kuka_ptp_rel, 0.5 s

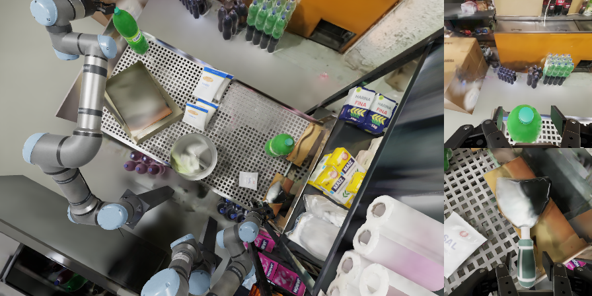R joints 62 -89 145 -166 -88 -5, 436 -321 68, 33 -14 -93, -39 -92 0, 50. L joints 119 -48 43 -129 -102 12, 772 770 409, 69 15 -71, 21 -98 0, 74. Camera 493 -39 1333, 6 5 -100, 58 -81 -1

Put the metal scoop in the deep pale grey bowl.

R: PTP_REL {A1 0.13, A2 2.83, A3 0.24, A4 -3.16, A5 -0.05, A6 0.12}
R: GRIP(10.2)
L: GRIP(74.3)
